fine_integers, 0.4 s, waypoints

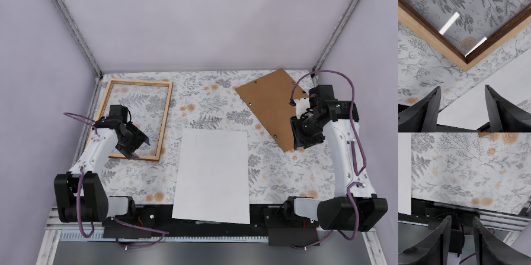R 206 -312 219, 24 6 -97, 20 -98 -1, 28. L 248 270 99, 26 -8 -96, 72 -64 25, 57. Camera -158 19 959, 49 2 -87, 1 -100 -2
20593,-31179,21862,-30709,-3100,-3783,2811,24762,27027,9917,26788,12243,3084,5711

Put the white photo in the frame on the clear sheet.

20605,-31269,21841,-30797,-2958,-3834,2852,18616,15753,8907,31053,1767,1988,3758
